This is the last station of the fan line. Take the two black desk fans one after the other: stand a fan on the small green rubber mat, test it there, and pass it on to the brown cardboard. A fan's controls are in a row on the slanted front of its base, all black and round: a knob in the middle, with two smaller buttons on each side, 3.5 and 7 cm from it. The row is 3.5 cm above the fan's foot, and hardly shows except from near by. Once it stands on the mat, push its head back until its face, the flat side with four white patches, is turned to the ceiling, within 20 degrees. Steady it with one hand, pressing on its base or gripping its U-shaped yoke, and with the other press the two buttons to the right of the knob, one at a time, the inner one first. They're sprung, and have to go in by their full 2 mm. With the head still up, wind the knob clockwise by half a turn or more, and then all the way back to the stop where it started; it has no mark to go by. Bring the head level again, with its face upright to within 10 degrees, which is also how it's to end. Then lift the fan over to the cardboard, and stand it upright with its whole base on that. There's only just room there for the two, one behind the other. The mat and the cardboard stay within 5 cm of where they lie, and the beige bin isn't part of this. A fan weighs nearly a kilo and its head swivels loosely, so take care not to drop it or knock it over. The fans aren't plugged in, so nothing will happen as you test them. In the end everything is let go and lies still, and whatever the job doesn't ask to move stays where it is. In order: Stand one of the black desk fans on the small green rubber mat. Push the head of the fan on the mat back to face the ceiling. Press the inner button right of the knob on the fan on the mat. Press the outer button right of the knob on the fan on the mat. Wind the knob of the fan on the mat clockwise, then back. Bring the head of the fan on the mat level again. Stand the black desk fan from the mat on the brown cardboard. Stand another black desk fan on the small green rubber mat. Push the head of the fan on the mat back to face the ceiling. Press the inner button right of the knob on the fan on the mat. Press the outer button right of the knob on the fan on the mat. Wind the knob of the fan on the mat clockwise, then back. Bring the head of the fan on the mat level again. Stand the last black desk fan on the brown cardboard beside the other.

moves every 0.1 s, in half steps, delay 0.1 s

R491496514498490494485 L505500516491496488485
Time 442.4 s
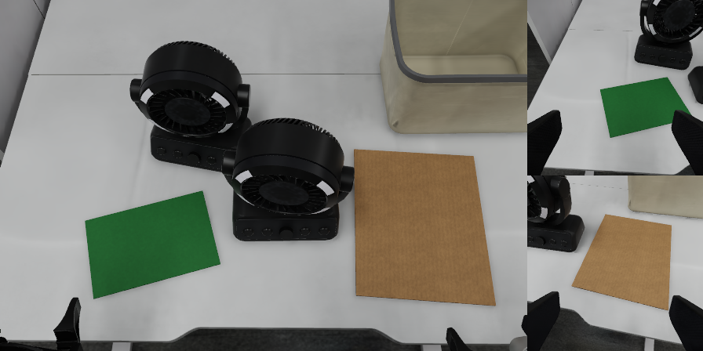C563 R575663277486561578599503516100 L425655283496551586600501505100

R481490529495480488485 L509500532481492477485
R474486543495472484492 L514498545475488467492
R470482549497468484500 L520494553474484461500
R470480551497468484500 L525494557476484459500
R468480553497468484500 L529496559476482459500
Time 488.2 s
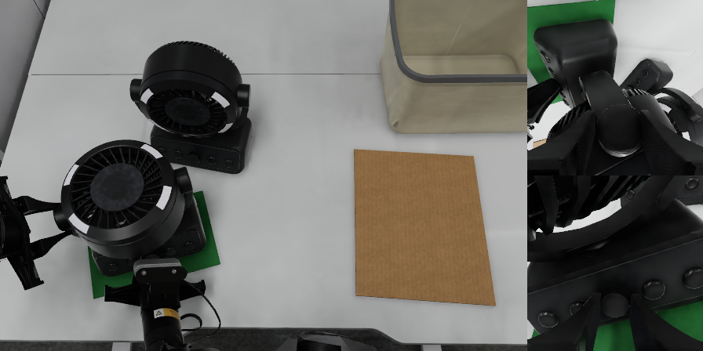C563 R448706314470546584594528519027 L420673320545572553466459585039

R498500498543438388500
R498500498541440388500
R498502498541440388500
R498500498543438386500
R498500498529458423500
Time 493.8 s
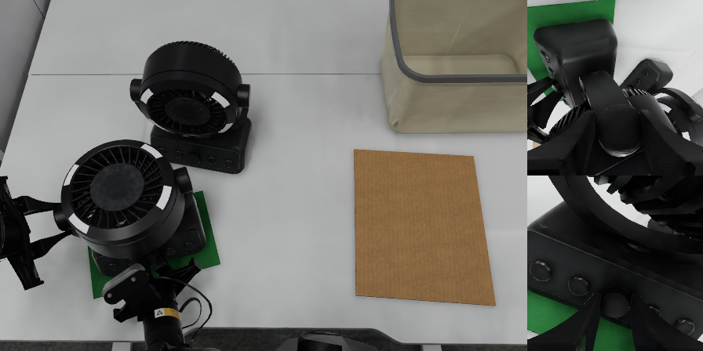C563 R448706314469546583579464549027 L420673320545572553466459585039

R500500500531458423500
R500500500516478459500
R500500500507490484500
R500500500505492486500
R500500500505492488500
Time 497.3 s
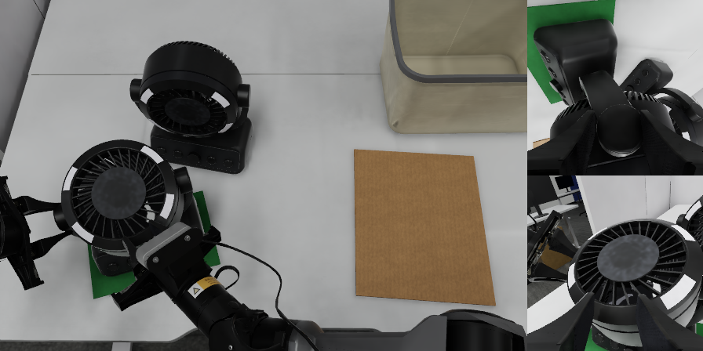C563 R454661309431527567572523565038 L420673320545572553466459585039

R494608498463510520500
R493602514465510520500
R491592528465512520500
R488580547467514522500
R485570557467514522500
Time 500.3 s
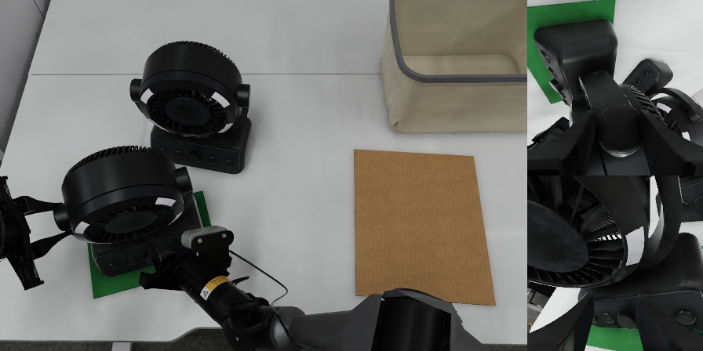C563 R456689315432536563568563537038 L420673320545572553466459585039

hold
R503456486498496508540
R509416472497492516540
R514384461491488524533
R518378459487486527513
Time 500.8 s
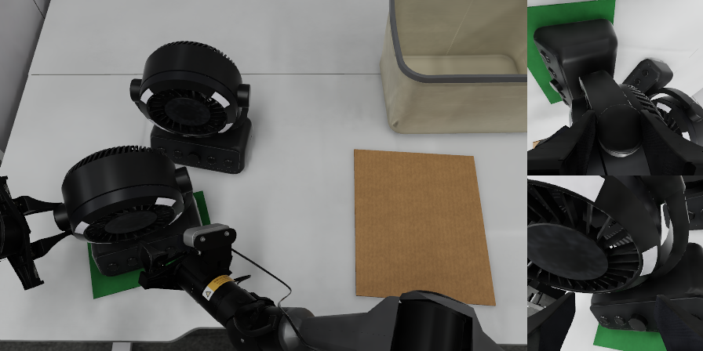C563 R457680313429532562564566539076 L420673320545572553466459585039

R525382471481488527500
R529386483477490525500
R529394517471498523500
R530404549465504522500
R521430571465508516500
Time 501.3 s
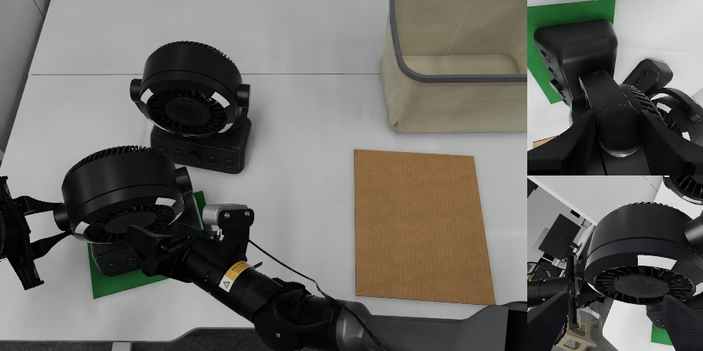C563 R461655308420523555547581535085 L420673320545572553466459585039

R516448579466508512500
R512464582468508507500
R510478582470508505500
R510486586472508505500
R508498588470510503500
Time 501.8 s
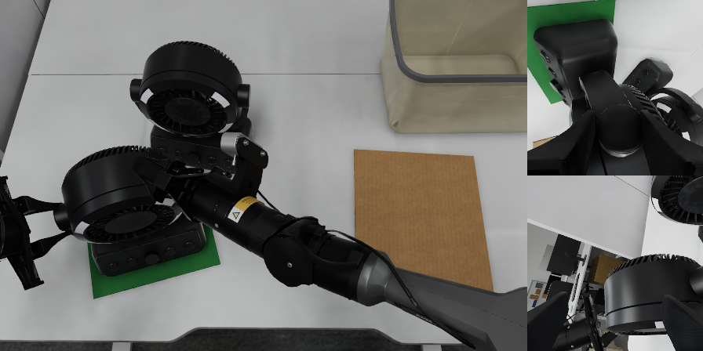C563 R465641324421525556540590516085 L420673320545572553466459585039

R510508590470510503500
R514510589470508501500
R516512587470508503500
R520514587470506503500
R522516587470506503500
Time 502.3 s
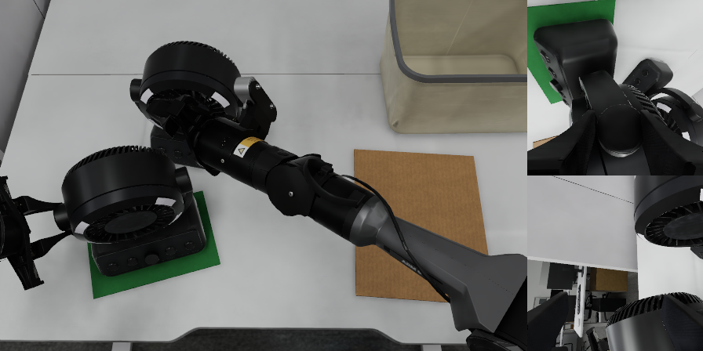C563 R468639344424532557537593497085 L420673320545572553466459585039

R524516583468506505500
R528522579460504506500
R531528573452504506500
R526536551446502504500
R521544527444502503500
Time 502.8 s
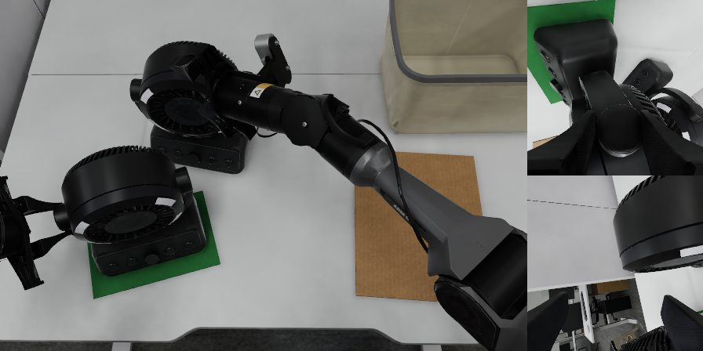C563 R473640362425541552532591475085 L420673320545572553466459585039

R512552499444502499500
R507558482444502495500
R502560464445506488500
R500562454447508486500
R497564442449512482500
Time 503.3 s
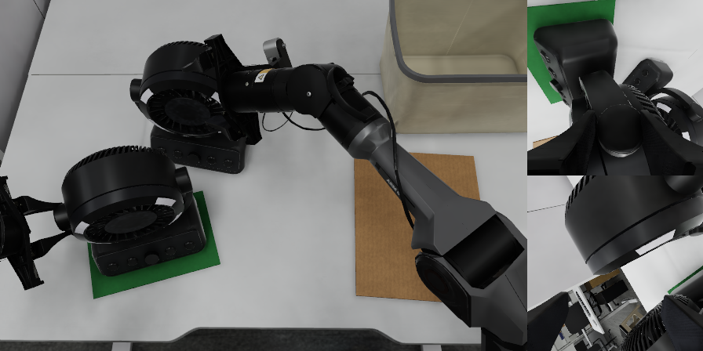C563 R475648361427558537532576444085 L420673320545572553466459585039

R493564430451514480500
R493560424455516478500
R495554428461516478500
R499546440467514479500
R504538450473514483500
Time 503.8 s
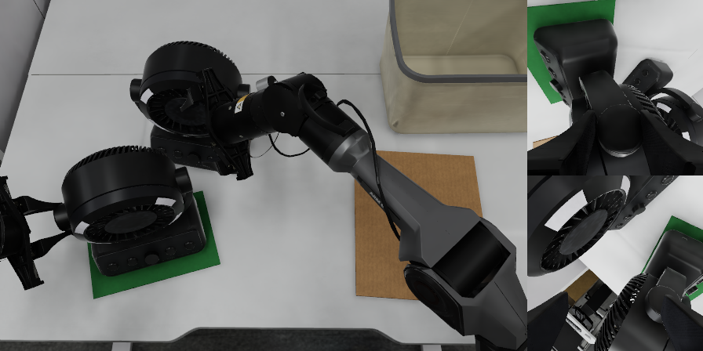C563 R473657348438575525534554423085 L420673320545572553466459585039

R504532458479512485500
R506526466483512487500
R507524468487510489500
R509520472487508489500
R509518476490506490500
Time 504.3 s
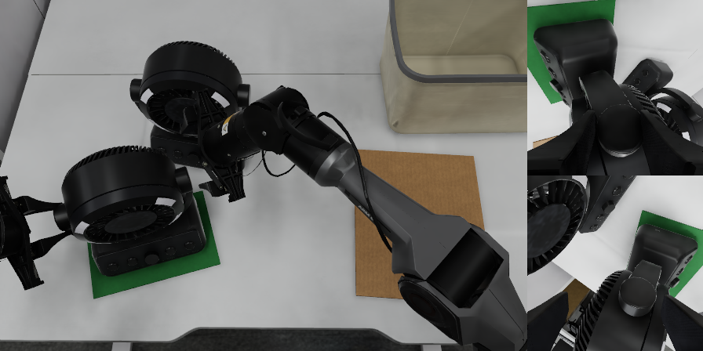C563 R473661341445581522532544416085 L420673320545572553466459585039

R509516478490506490500
R509516478490506490500
R507516478490506490500
R507514482492504492500
R509510488492504494500
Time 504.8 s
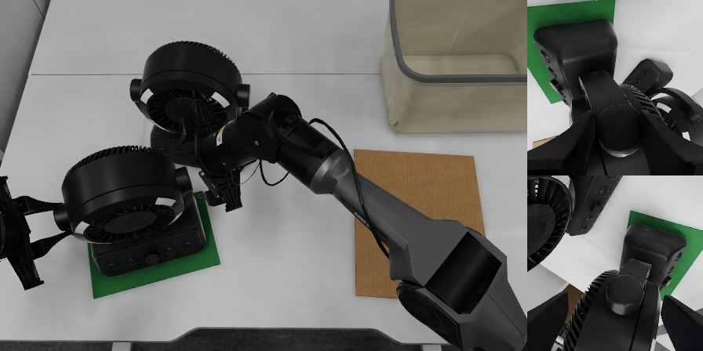C563 R473663338449583521531540414085 L420673320545572553466459585039

R510510492494502496500
R510508494494502496500
R510508494494502496500
R508508494496502496500
R506506494
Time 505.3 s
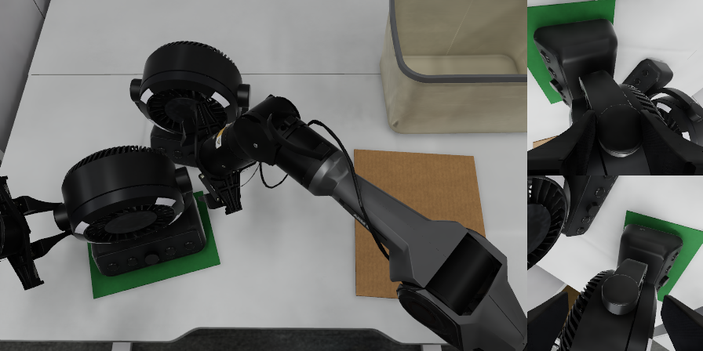C563 R473664337450584520531539413085 L420673320545572553466459585039

R504504496
R504504498
hold
hold
hold
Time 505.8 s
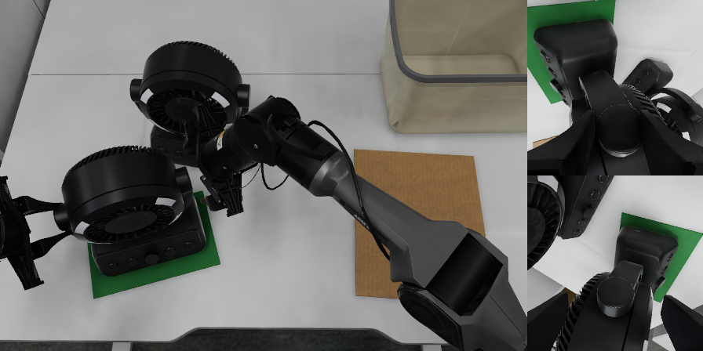C563 R474664336451585519531537412085 L420673320545572553466459585039

hold
hold
R490512502500500500480
R482522505500500500480
R476528505500502500489
R474532507
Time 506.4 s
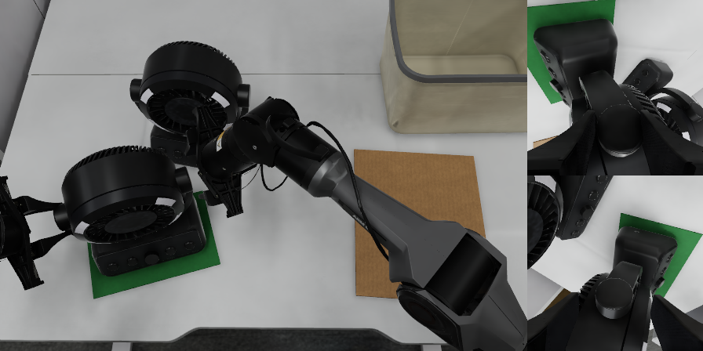C563 R473666336452586518531536412065 L420673320545572553466459585039

R474524509
R476518511
R478514511
R478514511
R478514511
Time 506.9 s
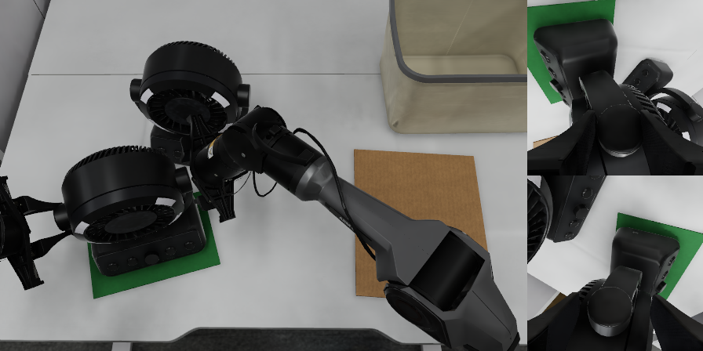C563 R471671336453586518531535412065 L420673320545572553466459585039

R480512509
R484506509
R488502507
R490500508
R490500508
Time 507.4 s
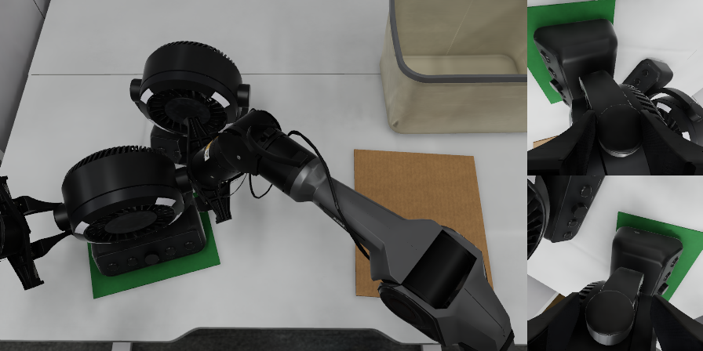C563 R469672336453586518531535412065 L420673320545572553466459585039

R490500506
R492500506
R494500502
hold
hold
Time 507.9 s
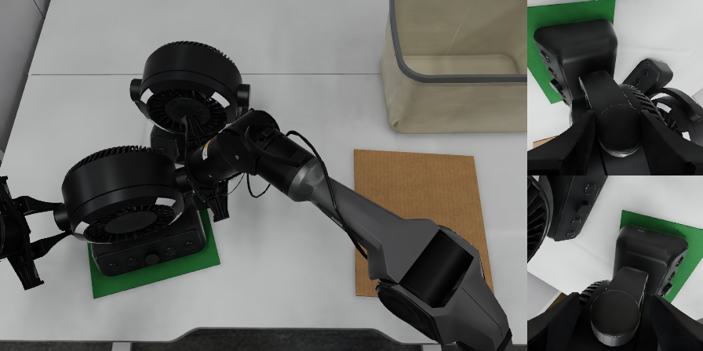C563 R468672337452586519530537412065 L420673320545572553466459585039

hold
hold
R500500500500500500460
R500500500500500500460
R500500500500500500470
R498500504500500502482
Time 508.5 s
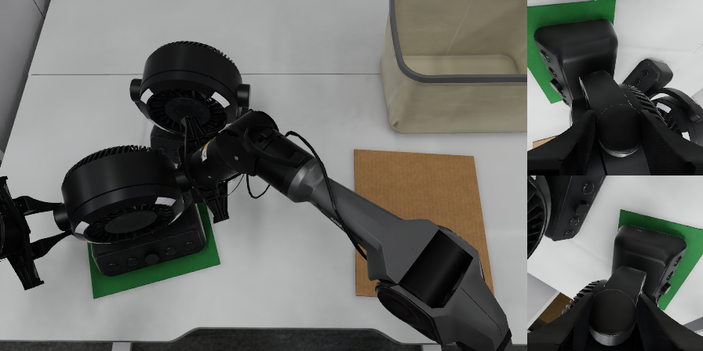C563 R468673337452586519531536412039 L420673320545572553466459585039

R498500504500500502482
R498498504500500502482
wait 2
R508474504 L510474502
R518448505 L520448503
R518450505 L518452503
R512454503 L512458505
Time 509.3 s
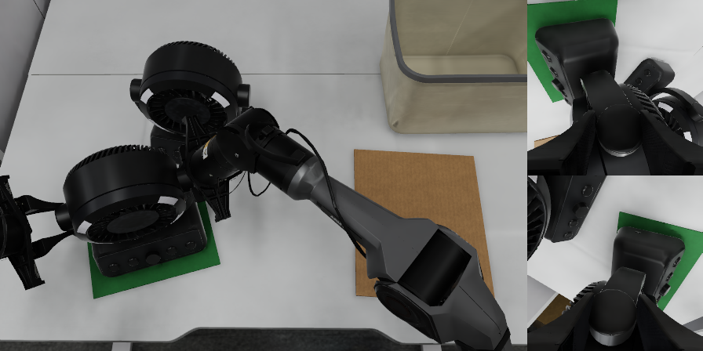C563 R469673337453587518532535412039 L421672319544573551466460585039

R502456502504502506490 L502466510506498500490
R498458502506502508490 L497468512508496500490
R496458504506502508490 L497468512508496502490
R498458504506502508490 L497470512508496502490
R498462504504502508490 L497472512508496500490
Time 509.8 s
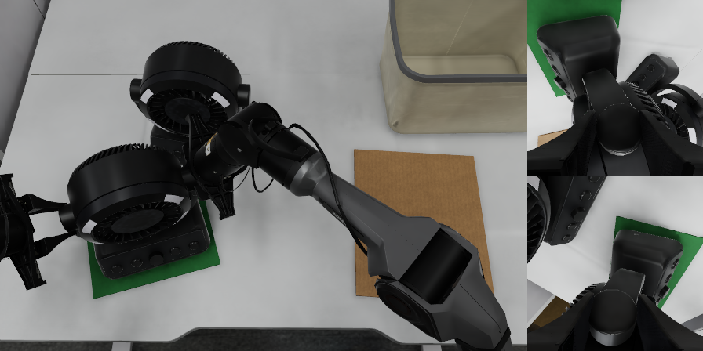C563 R471671337455588517533534412039 L423669318545574550467462587039

R498470500504502506490 L496482510506496500490
R498478500 L496490508
R498484500 L496496506
R498490500 L494500504
R496492498 L494500504
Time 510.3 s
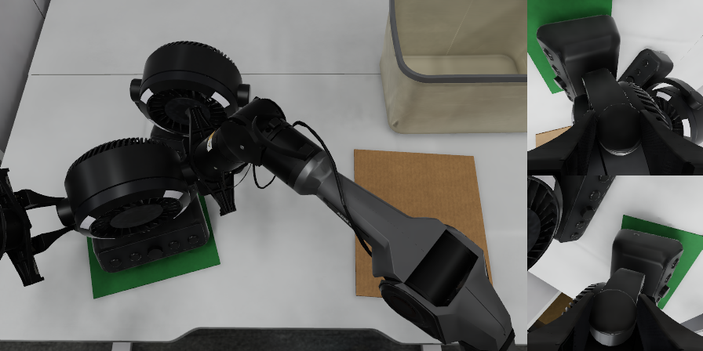C563 R471668338454587519532536413039 L423667319545573551468459586039

R496492498 L494502502
R496494500 L494502502
R496494500 L494502502
R496494498 L496502502
R496496498 L496502502
R498496500 L496502502
R498496498
R498496500
R498496500
R498496500
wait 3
R528500497498506500490 L526502503496504496490
R556502493496508500490 L554500508496508496490
R580504492496512498490 L577500511496510496490
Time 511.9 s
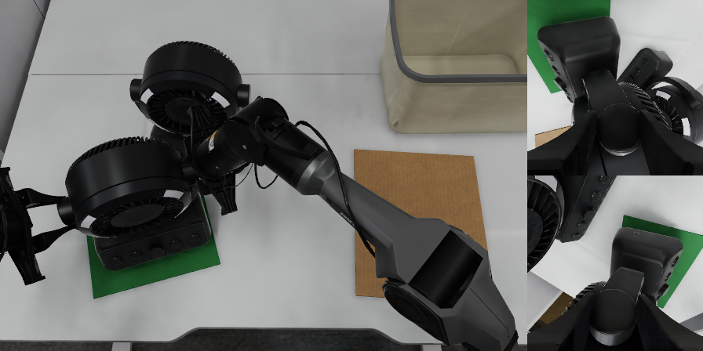C563 R472667338453586519532537412039 L424666320545573552468459585039

R586506492498510498490 L585500510496510496490
R586510494498510498490 L584502508496510496490
R586512496498510498490 L584502508498510496490
R586512498500508498490 L585502510498510496490
R584512498500508500490 L583502510498510498490
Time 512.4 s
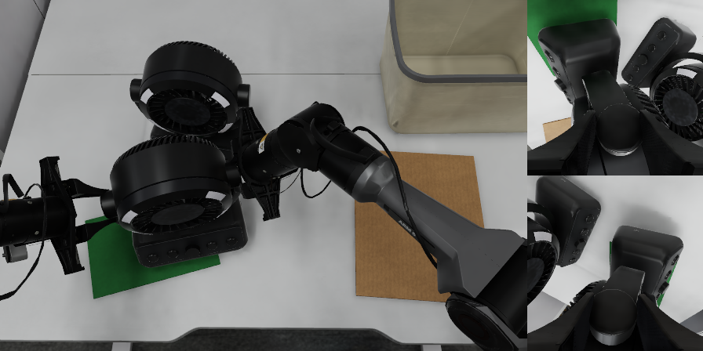C563 R491666335456587522523534409039 L441666323551573545476461589038

R584514498500508500490 L585500512498510498490
R586514500500510498490 L587502514498510498490
R584514500500510498490 L585500514498510498490
R584514502498510498490 L585500516498510498490
R586516504498510498490 L587500518498510498490
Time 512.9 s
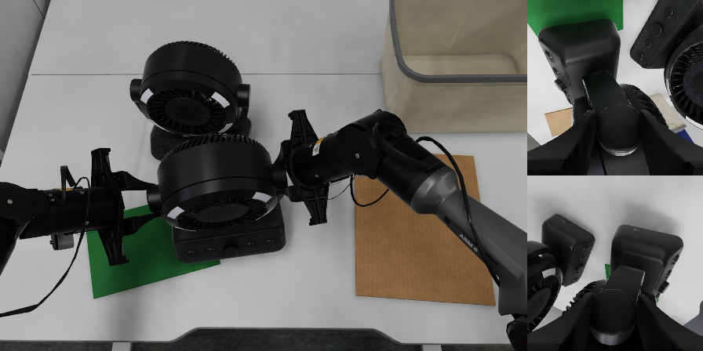C563 R509665334459588524516534407039 L458666325555572541482462591038

R584516504498510500490 L585500518498510498490
R584516504498510500490 L587500518498510498490
R586518504498510498490 L587500520498510498490
R584518506498508498490 L585500520498510500490
R586516506498508498490 L587498520496510498490
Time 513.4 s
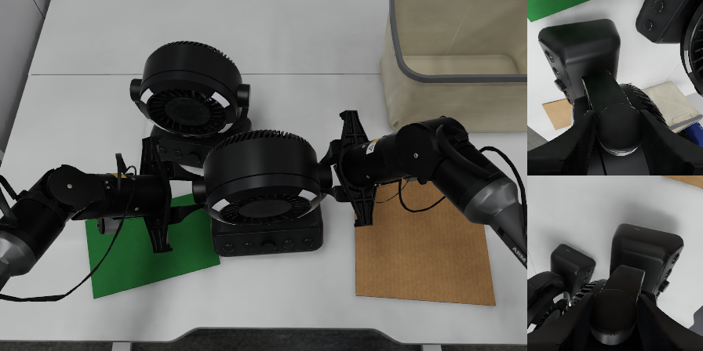C563 R525665334460588527510533406039 L474667329559572537488462592038

R588518506498508498490 L589498518496510498490
R586518506496508498490 L589500516496508498490
R586518508496506498490 L591500518496508498490
R589518510496506498490 L591500518496508498490
R589518510496506498490 L591498520496508498490
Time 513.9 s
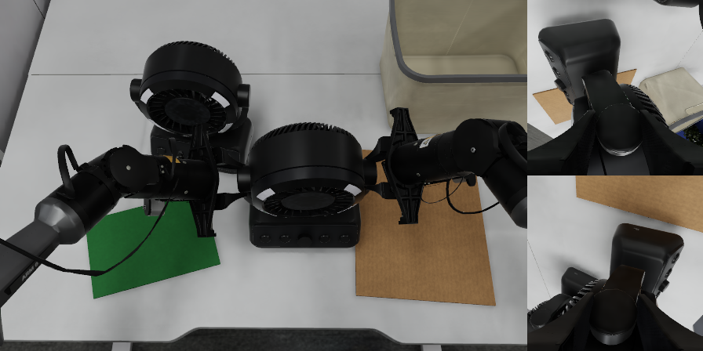C563 R544665336463588530503533406039 L493666334562572533495462592038

R587516512496506498490 L589498520496508498490
R587516512496504498490 L589498520496506498490
R587518514496504498490 L589498520496506498490
R587516518496504500490 L589496522496506498490
R585516522 L589496526
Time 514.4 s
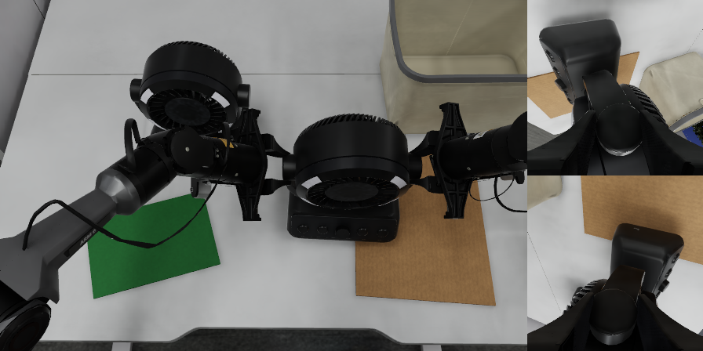C563 R562665338466588532498533406039 L510667340564571528500463593038

R585518522494502500490 L587496526496504500490
R583520522492502500490 L587498524496504500490
R581520520492502502490 L585498524496506500490
R583522520492502502490 L585498522498506500490
R555522512492500504490 L557498511
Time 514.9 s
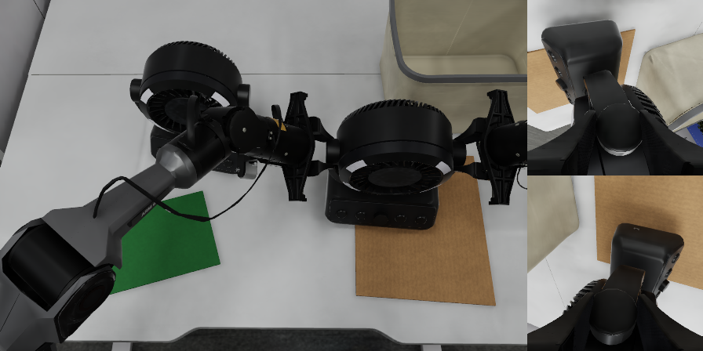C563 R578664343468589534495534406039 L526667346566571526502464593038

R555524512492500504490 L557498511498504500490
R561524513492502504490 L565498515
R569524517492502504490 L573498519498506502490
R555524512492500504490 L559498511
R544526508492500506490 L548500506
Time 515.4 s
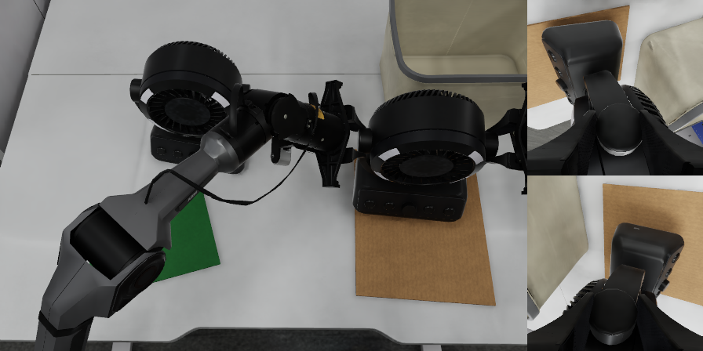C563 R593665348470589535492534406039 L541668353567570524505464593038

R538530506492500506490 L540502502498504502490
R536530504492500506490 L538502502
R530530505492500506490 L532502503
R520526501494498506490 L522500497
R510526498494498506490 L512500493
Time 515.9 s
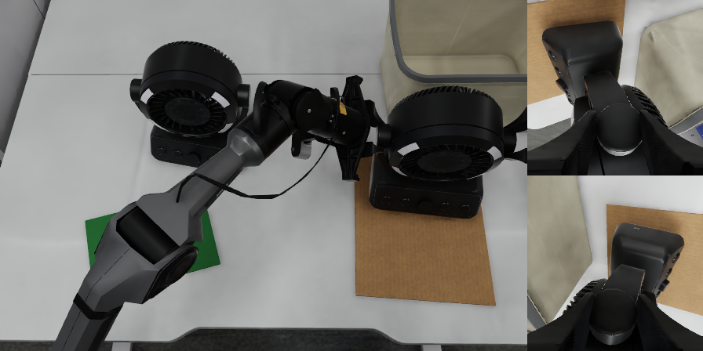C563 R600666350471589534491533406039 L549670356567571522506465594038

R504528496494498506490 L506500492
R500530496494498506490 L504502492
R500532496494498506490 L504506492
R500536496494498506490 L504510492
R500540496494498506490 L504512492
R500538496494498506490 L504512492
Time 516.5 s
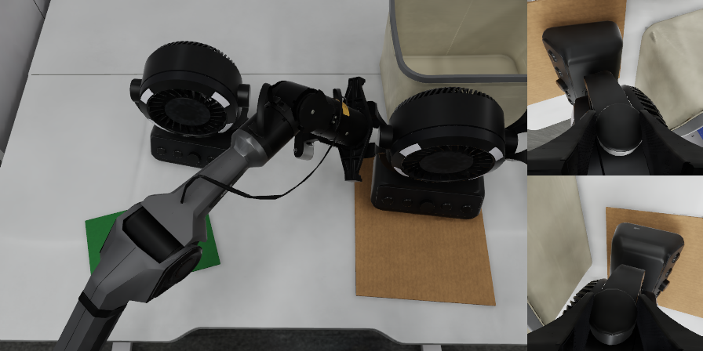C563 R601667350471589534491533406039 L550671356567571522506466594038

R500536496494498506490 L502510492
R500536496494498506490 L502508492
R500540494494498506490 L502512492
R500540494494498506490 L502510492
R498538494494498506490 L502510492
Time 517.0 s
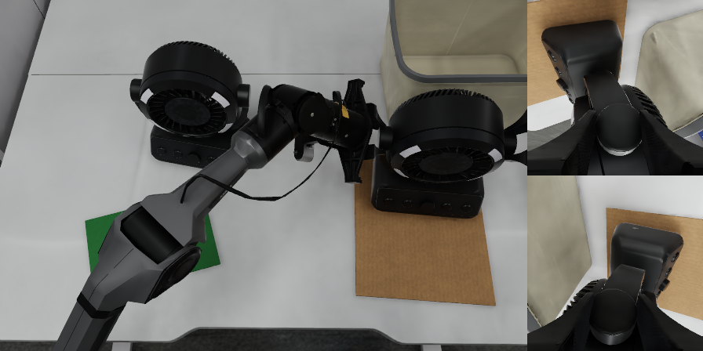C563 R601668350471589535491534406039 L550672356568570522506465594038

R498536492492498506490 L502512492
R498536492492498506490 L502512490
R498536492492498506490 L502512490
R498536492492498506490 L502512490
R498534492490498506490 L502512490
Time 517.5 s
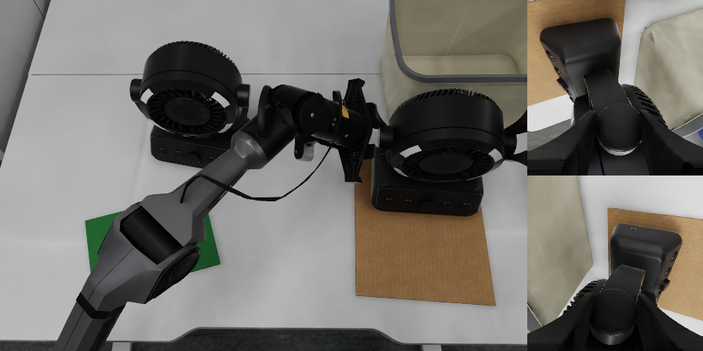C563 R601669351470589536491535407039 L550672356568570523506464593038

R498530492490498504490 L500512492
R494526490490500504490 L498512492
R492522490490500504490 L498510494
R492516490492498502490 L496510494
R493512488492498502490 L496510496
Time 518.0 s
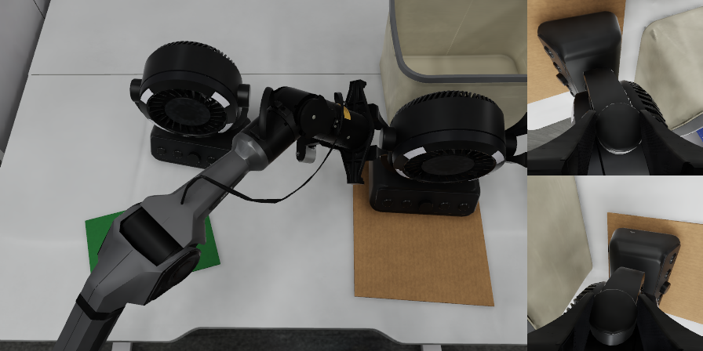C563 R602671351470588535490534407039 L551671355568569523505464593038

R493508488494498502490 L496508498
R493504488 L498508500
R494504490 L498508500
R496502492 L498506502
R496502494 L498506502
